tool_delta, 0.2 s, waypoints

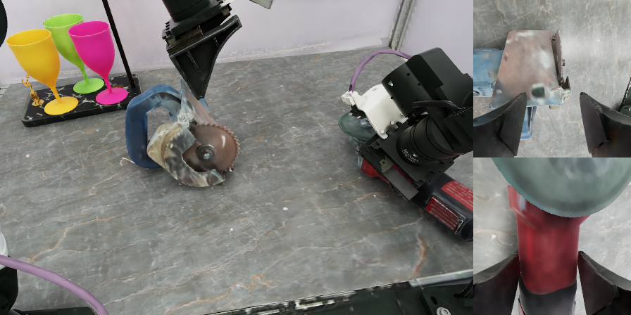R 276 396 377, 7 80 59, 78 -42 47, 62. L -64 245 442, 38 92 -8, 17 -16 -97, 63. Camera 441, -2 68 73, 100 4 0

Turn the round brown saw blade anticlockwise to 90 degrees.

R528520481497505500459 L524509510505500492499
